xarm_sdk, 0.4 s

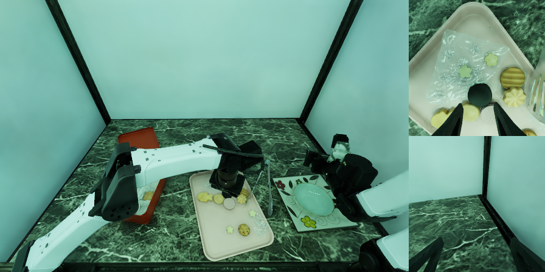R 352 -434 123, 96 -24 -15, -24 -97 -2, 94. L 249 -75 43, 20 -8 -98, -44 -90 -2, 46. Camera -87 1 580, 76 1 -65, 0 -100 -1
right.set_servo_cartesian([352.4, -433.9, 123.1, -174.2, -81.4, -19.9])
right.set_gripper_position(850)
left.set_servo_cartesian([248.8, -74.9, 43.1, -179.1, -12.8, -26.5])
left.set_gripper_position(417)

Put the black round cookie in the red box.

right.set_servo_cartesian([352.4, -433.8, 123.1, -174.0, -81.4, -20.0])
left.set_servo_cartesian([248.8, -80.0, 23.6, -180.2, -13.2, -26.2])
left.set_gripper_position(408)
